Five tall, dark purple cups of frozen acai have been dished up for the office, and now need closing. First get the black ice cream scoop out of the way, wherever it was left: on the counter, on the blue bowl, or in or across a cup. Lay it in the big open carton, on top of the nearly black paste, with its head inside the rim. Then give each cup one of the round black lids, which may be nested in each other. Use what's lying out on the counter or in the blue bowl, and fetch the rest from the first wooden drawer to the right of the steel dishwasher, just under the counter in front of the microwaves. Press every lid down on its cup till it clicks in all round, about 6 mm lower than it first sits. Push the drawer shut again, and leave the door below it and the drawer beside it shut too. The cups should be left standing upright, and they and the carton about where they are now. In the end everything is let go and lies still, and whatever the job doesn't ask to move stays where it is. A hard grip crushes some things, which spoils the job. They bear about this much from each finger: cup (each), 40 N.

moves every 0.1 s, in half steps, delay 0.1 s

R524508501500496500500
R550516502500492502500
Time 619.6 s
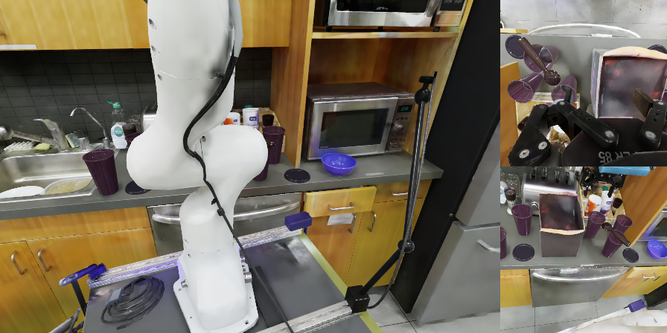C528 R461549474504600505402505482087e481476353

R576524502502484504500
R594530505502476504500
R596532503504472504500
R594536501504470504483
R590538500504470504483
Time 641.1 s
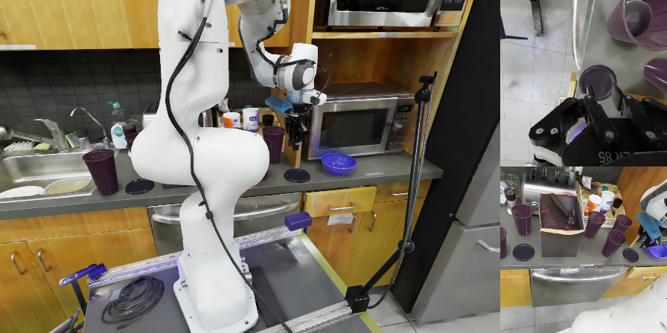C528 R539608477497600501464497593032e488482389

R556572499498480494500
R550574504500482494500
R548574506500482494500
R544570508500484494500
R537556510500486494500
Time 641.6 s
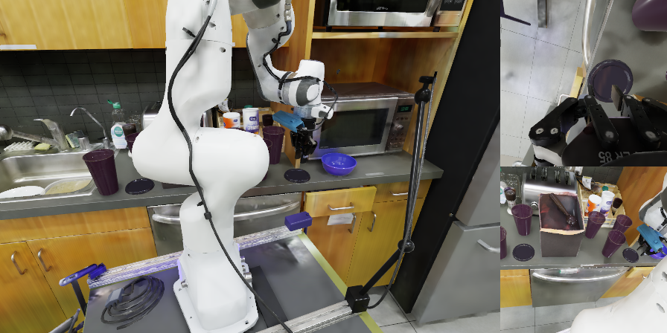C528 R546620474498600500456499590032e490485397

R531546515500490496500
R525540517502492496500
R523536519502492496500
R523534519502494496500
R521532517502494498500
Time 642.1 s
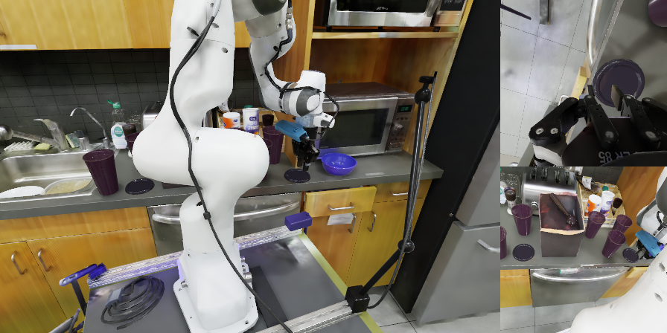C528 R548627474499600500453500588032e491488402

R521530517502494498500
R523530517502494496500
R523530517502494496500
R521524517502494496500
R519520517502494498500
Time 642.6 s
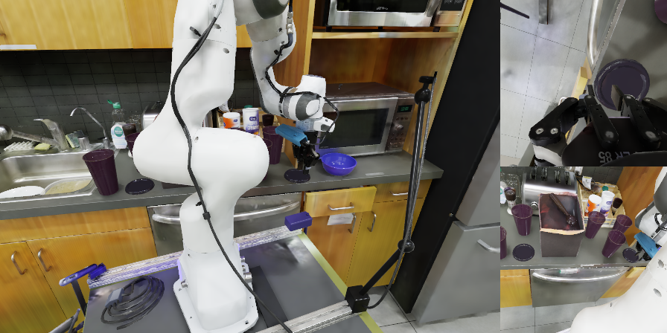C528 R549630473499600500454500589032e492490404

R519514517502494498500
R519512517502492496500
R519510517502492496500
R517510517500494496500
R515510513
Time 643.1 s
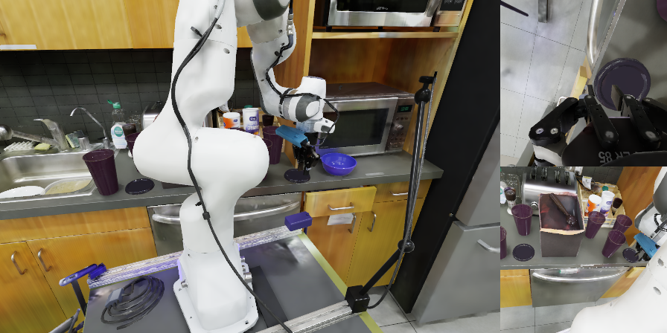C528 R550631474499600500453499588032e492491405

R512508509
R508506506
R504502502
hold
R498496498
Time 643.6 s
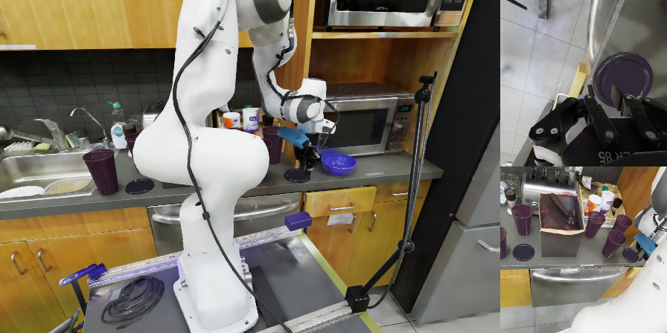C528 R551633476500600500451500587032e493492407

R498496496
R498496496
R498496496
R498496496
R498496496
R498496496
R498496496
R498496496
R498496496
R498496496
R498498496
R498500496
R498500496
hold
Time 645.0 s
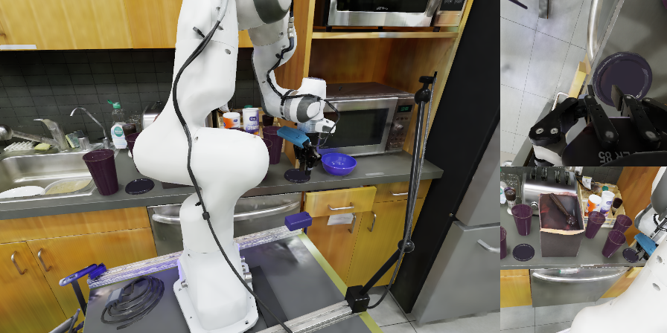C528 R551632476500600500451500587032e493492407

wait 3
R502514500
R502524500
R504532500
R504536502
R506538506
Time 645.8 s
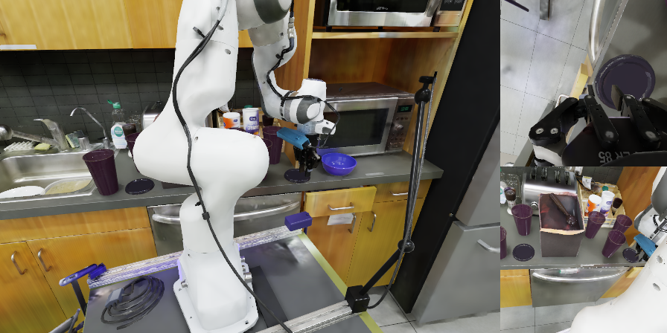C528 R551633475500600499451501587032e493492407

R504538510
R505538512
R505536512
R505534514
R505528514
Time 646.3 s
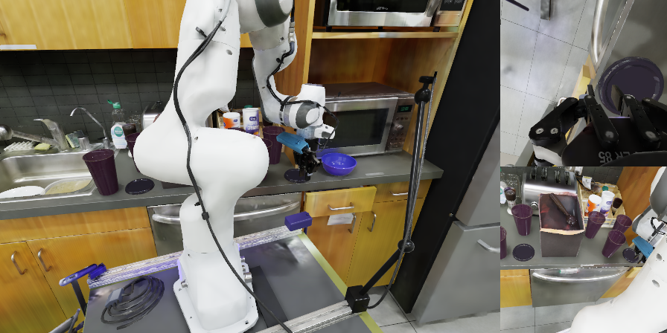C528 R551637474501600498451502587032e494494409

R505522514
R505518516
R505516516
R505516516
R505516516
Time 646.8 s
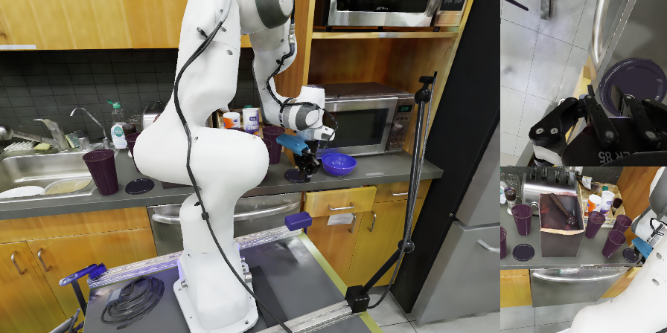C528 R551639474501600498452502588032e494495410

R505514514
R507512512
R504506508
R504502506
hold
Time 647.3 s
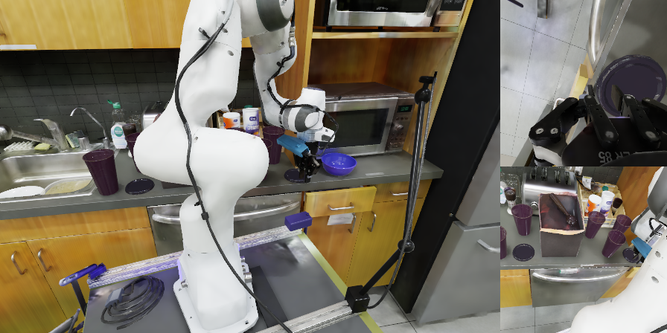C528 R552640476500600500451500587032e495496411

hold
R498502496
R498502496
R498502496
R498502496
R498502496
R498502496
R498502496
R498502496
R498502496
R498502496
R498502496500500502469
R496502494500500502469
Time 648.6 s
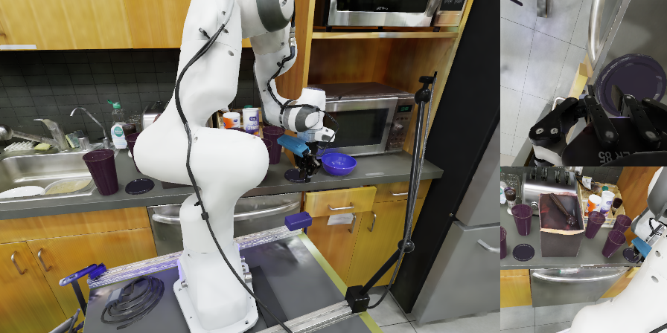C528 R552640476500600500451500587030e495496412

R496502494500500502472
R498504490498498500481
R494504492498498500490
R494504492498498500490
R494504492498498500490
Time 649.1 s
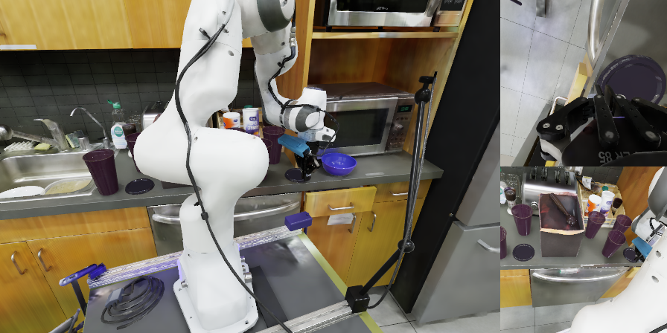C528 R552640476500600501451499587010e495495411

R494504492
R494504492
R494504492
R494504492
R494504492
R496496496
R500488500
R500460498
R500432494
R501386484
R503344476
R488318465
R482354467
R468360455
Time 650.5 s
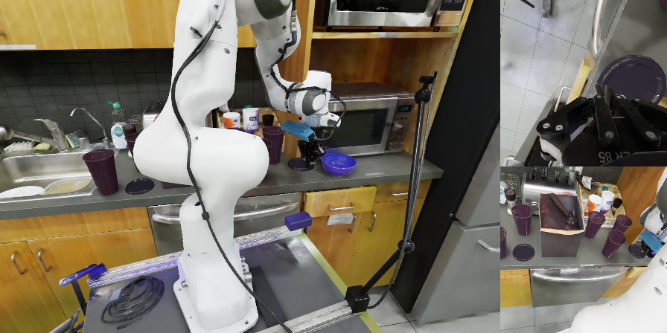C528 R554623475500600499450500586010e493489402

R447366448
R429360443
R403358449
R418392458
R408398458
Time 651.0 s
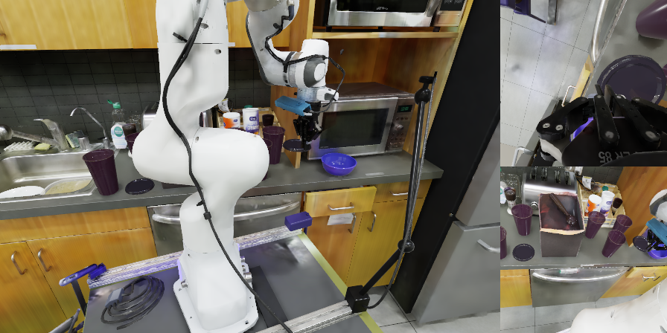C528 R546601469500600499450501586010e488480383

R406418464
R402426471
R399430477
R425446480
R425452482
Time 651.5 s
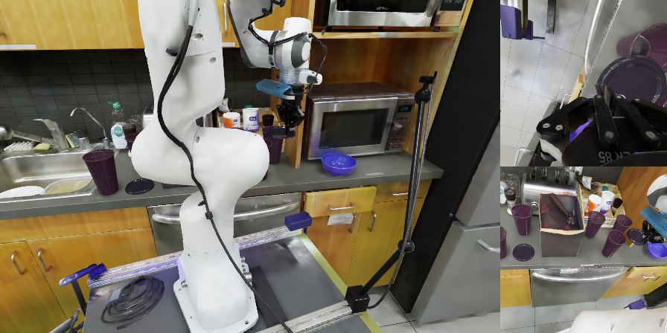C528 R530589467499600499450500586010e484477367

R423454482
R413452484
R429458485
R427458487
R423458488
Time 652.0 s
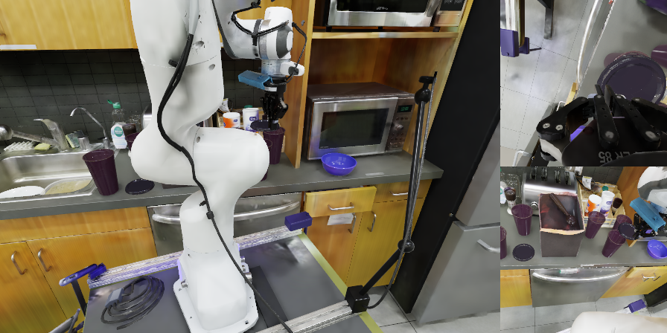C528 R516583467498600500450500586010e482476360

R413458488
R429464487
R427464489
R423464490
R412462492
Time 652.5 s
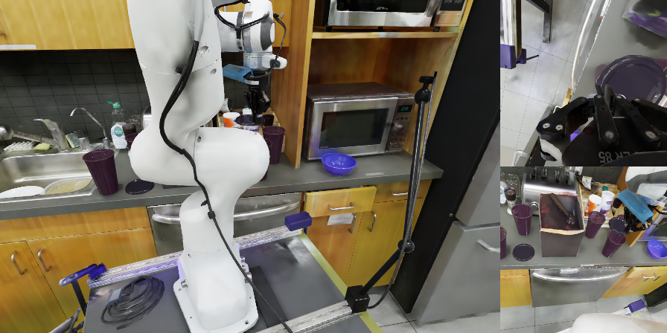C528 R503578468500600499449500586010e480476356

R426468492
R422468494
R420466496
R410464498
R426466498
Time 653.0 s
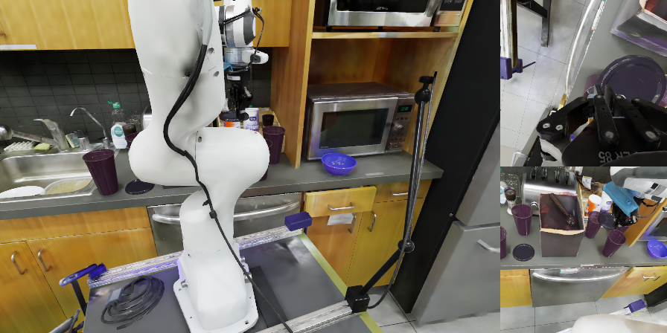C528 R489575469500600499449501586010e479476354

R424464502
R420464504
R410462506
R428466503
R426468506
